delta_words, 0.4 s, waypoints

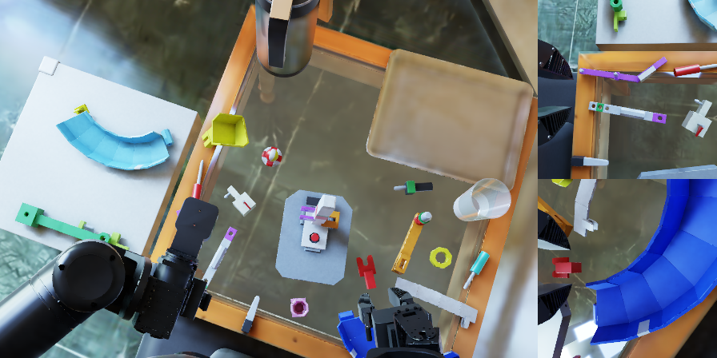R 190 1029 -12, -8 93 37, -98 0 -20, 35. L -139 942 5, -6 100 2, 94 7 -35, 29. Camera 1086, 0 98 19, 100 0 0

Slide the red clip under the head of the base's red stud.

R left 3 down 35 away 13 close 5 L right 0 tipaway 0 open 1
